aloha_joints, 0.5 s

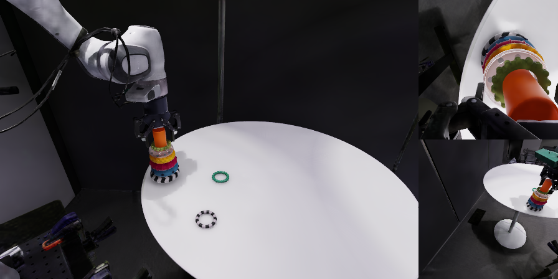R joints 23 4 -14 -135 1 140 117, 502 78 139, 0 1 -100, 95 -31 0, 82. Camera 190 -492 494, 60 64 -48, 72 -69 -2
[0.395, 0.075, -0.243, -2.359, 0.023, 2.442, 2.041, 0.93]

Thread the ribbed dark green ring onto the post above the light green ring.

[0.376, -0.088, -0.248, -2.226, -0.030, 2.154, 2.051, 0.92]
